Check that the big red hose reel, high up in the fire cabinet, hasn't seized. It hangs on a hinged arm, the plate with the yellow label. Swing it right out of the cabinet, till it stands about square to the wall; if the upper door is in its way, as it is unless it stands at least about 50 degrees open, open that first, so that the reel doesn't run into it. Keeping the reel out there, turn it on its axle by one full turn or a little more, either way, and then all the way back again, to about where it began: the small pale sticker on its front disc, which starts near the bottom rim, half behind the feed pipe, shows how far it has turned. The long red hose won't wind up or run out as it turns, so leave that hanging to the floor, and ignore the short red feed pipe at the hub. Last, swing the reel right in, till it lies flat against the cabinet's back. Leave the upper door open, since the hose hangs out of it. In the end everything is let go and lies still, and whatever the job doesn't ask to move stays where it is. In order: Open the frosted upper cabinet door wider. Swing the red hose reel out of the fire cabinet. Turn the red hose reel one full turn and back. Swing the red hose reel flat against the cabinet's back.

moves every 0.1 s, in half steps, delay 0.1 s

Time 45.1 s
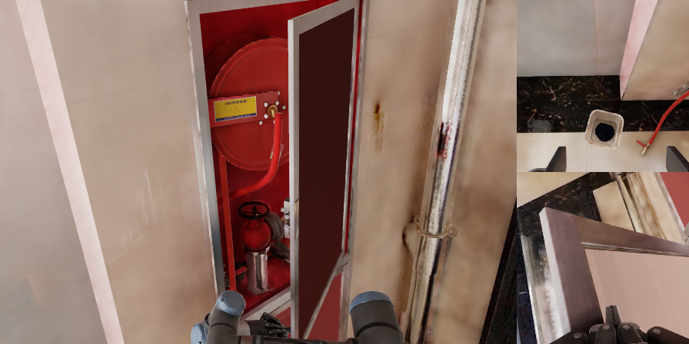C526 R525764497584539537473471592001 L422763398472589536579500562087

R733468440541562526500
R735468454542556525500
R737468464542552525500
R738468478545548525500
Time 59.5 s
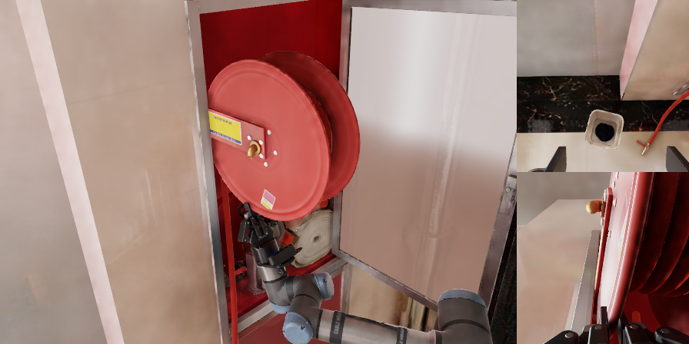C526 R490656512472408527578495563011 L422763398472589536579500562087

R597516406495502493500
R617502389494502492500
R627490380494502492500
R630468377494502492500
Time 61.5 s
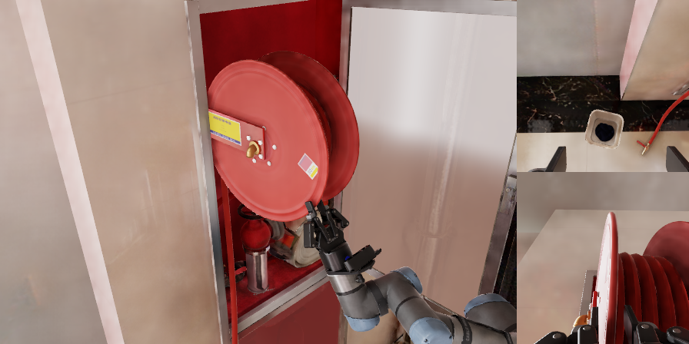C526 R526638477465413535578494562026 L422763398472589536579500562087

R326674688512500510500
R316618690512500510500
R316570682511500509500
R349526645509500508500
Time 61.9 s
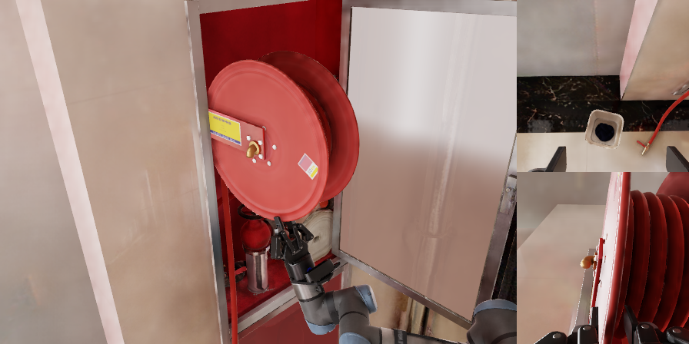C526 R505656498469410530578494562026 L422763398472589536579500562087

R380496611508500506500
R425488568505498504483
R460488535502498501483
R498496499500498500483
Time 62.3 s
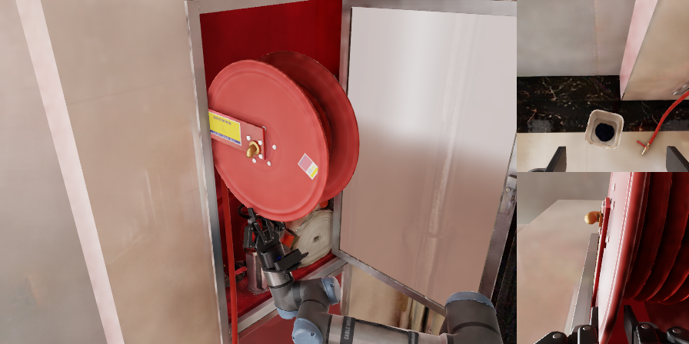C526 R491656510472408528578495562026 L422763398472589536579500562087

R526506472498500499490
R561510439495500496492
R591510414494500495500
R610498397494500492500
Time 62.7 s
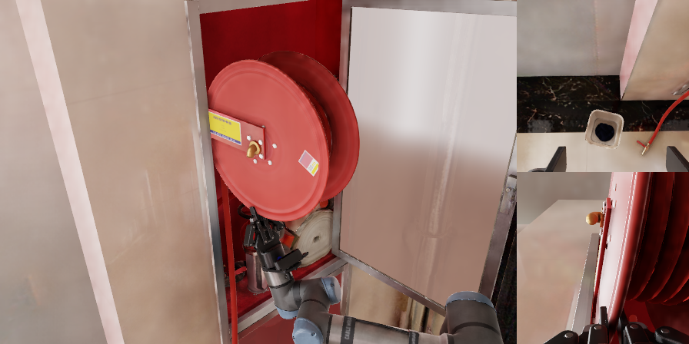C526 R495657506471409529578494562012 L422763398472589536579500562087

R622486386494500492500
R623466384494500492500
R625450386494500492500
R620430392494500492500
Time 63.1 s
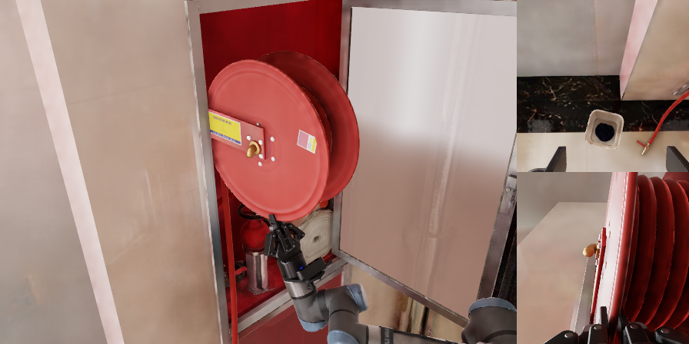C526 R509654492468411531578494562012 L422763398472589536579500562087

R616414396494500492500
R607396404492500494500
R600380409492500494500
R584376425492500494500
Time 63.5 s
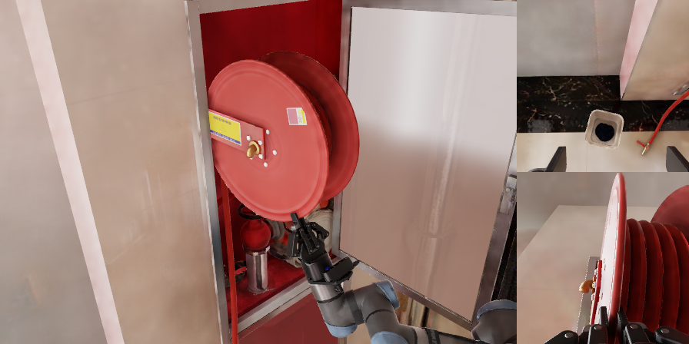C526 R522643480465413534578493562011 L422763398472589536579500562087

R571374437494500495500
R551392454494500495500
R535410467
R522440480
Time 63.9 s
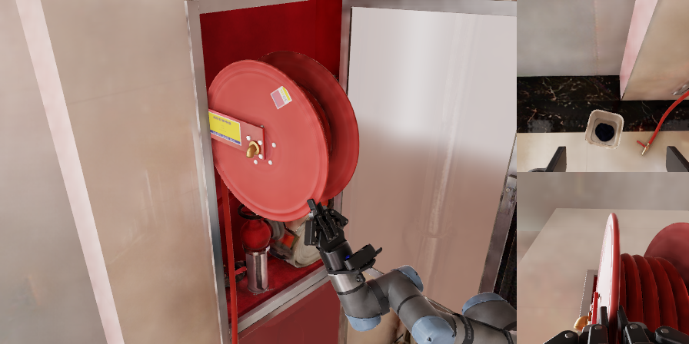C526 R530629472463415537578493562011 L422763398472589536579500562087

R515462489
R508480494
R505490497
R504494498
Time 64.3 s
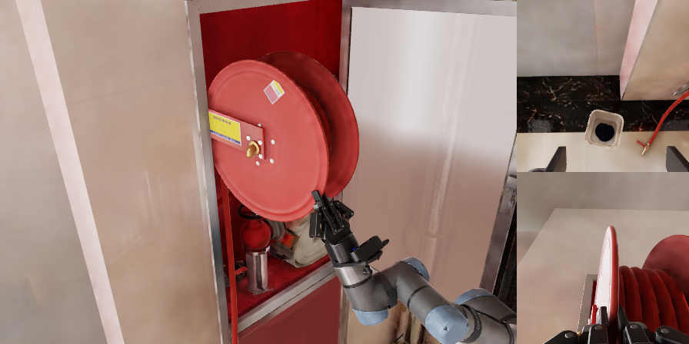C526 R531625471463415537578493562011 L422763398472589536579500562087

R504496498
R504498498
hold
hold
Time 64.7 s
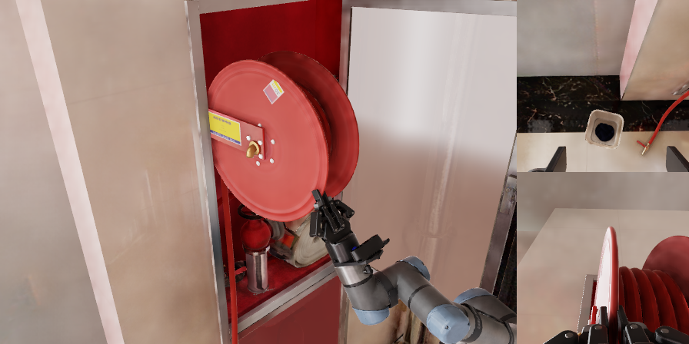C526 R531624471462415537578493562011 L422763398472589536579500562087

hold
R502506501502498501515
R502514504502498501515
R491550516503498503515
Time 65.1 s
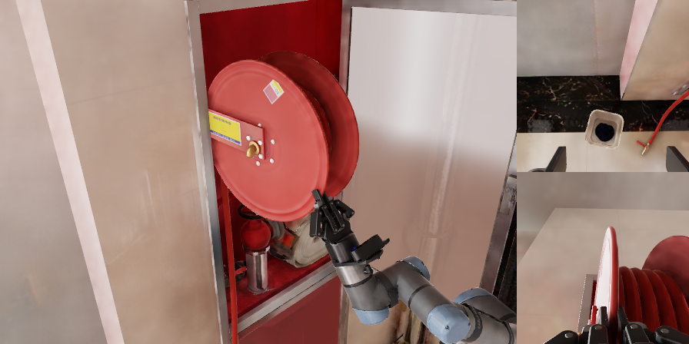C526 R531625471463415537578493562011 L422763398472589536579500562087

R480584530505500504515
R448640568508500506507
R421684601509500508500
R376696641511500509500
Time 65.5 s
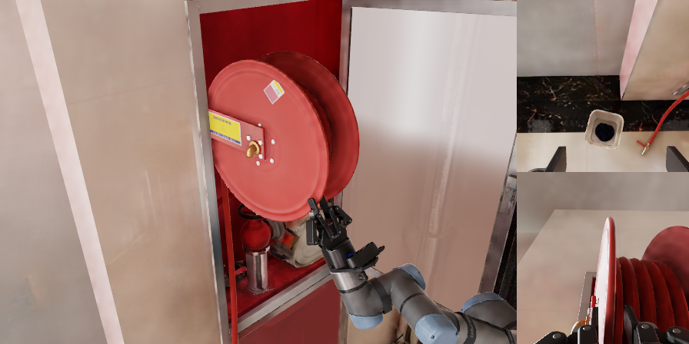C526 R528635476465413535578494562026 L422763398472589536579500562087

R342694675512500510500
R317646693512500510500
R302602702512500510500
R326548673511500509500
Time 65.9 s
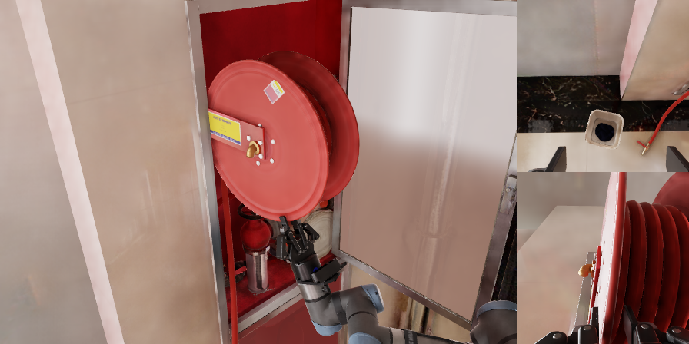C526 R508655495469410531578494562026 L422763398472589536579500562087

R353506640509500508500
R404492589506498505483
R446488549503498503483
R492496506500498500483
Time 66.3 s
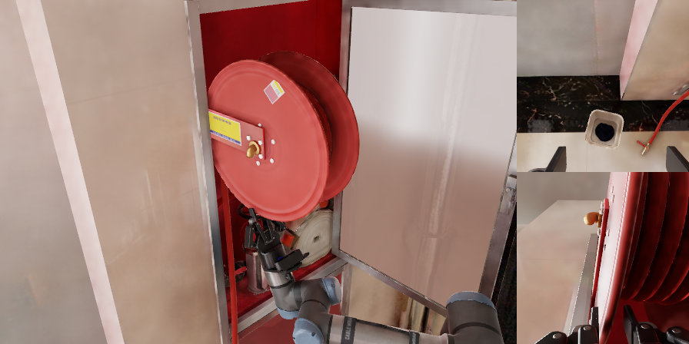C526 R492656511472408527578494562026 L422763398472589536579500562087

R523506475497500497490
R562512442495500496492
R592514415494500495500
R613502397494500492500
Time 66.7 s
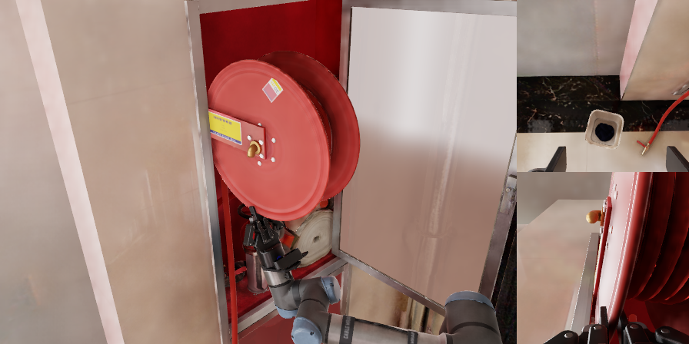C526 R494656508471409528578494562012 L422763398472589536579500562087

R625490386494500492500
R628468383494500492500
R628452383494500492500
R622430389494500492500
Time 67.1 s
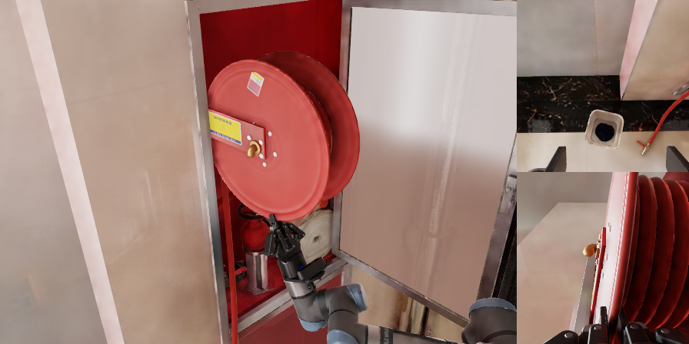C526 R508655495468410531578494562012 L422763398472589536579500562087

R617414395491500492500
R610396404491500492500
R602378410491500492500
R586372426492500494500
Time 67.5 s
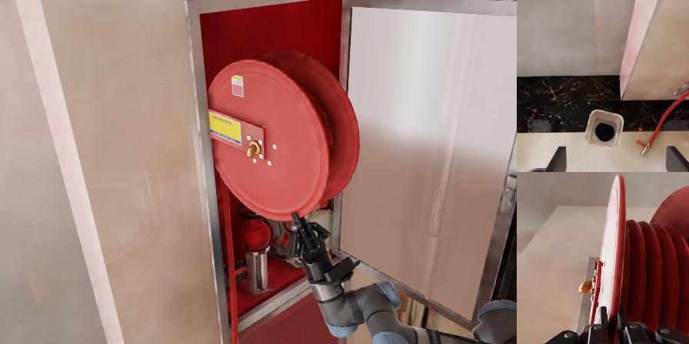C526 R523643480465413534578493562012 L422763398472589536579500562087

R571372437495500493500
R550390456495500493500
R534410469
R516456484498500499514
